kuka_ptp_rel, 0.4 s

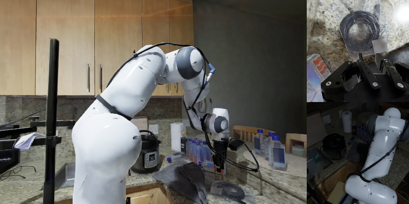R joints -1 36 3 -103 1 139 -90, 656 26 118, 2 1 -100, -100 -1 -2, 34. Camera -81 -309 480, 61 79 4, 79 -61 -2

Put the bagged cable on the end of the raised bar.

PTP_REL {A1 -2.68, A2 0.19, A3 1.02, A4 0.23, A5 -0.58, A6 -0.52, A7 -7.14}
